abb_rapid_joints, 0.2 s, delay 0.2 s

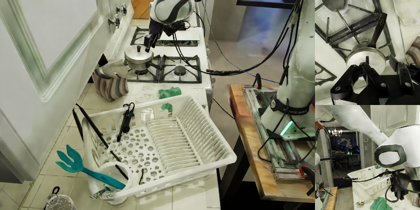R joints -22 18 -9 -119 11 153 -11, 569 -335 156, 27 -11 -96, 45 89 2, 54. Camera 474 644 684, 4 -73 -68, -100 -6 0
MoveAbsJ [-22.1,17.8,-8.8,-118.5,10.9,153.4,-11.2], vmax, fine, tool0;
g_MoveTo 53.9;

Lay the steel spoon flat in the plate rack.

MoveAbsJ [-23.0,7.9,-6.8,-132.7,9.5,154.3,-21.4], vmax, fine, tool0;
g_MoveTo 54.7;
